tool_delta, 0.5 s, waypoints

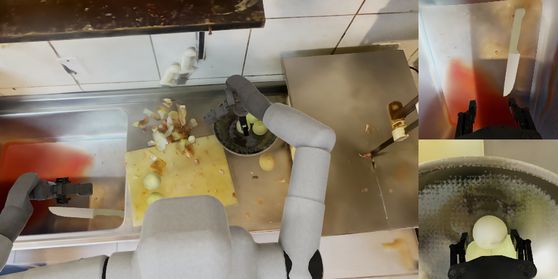R 135 1166 509, 16 99 0, -22 3 97, 71. L -524 1193 254, -1 98 20, 6 20 -98, 55. Camera 1476, 0 93 36, 100 0 0

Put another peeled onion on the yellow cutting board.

R500501511499501499502 L500500500500501500501
